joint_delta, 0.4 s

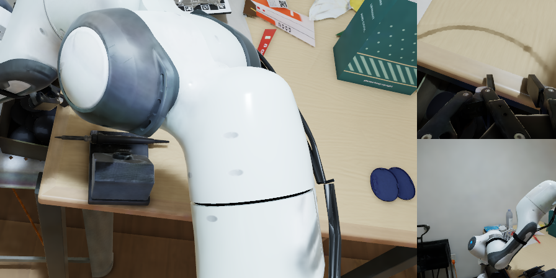R joints -4 60 28 -83 -68 103 -35, 638 43 13, -2 -68 -73, -100 1 2, 43. Camera 39 193 867, 42 -40 -82, -34 -90 26

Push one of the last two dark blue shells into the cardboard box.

R439426516429515503508499
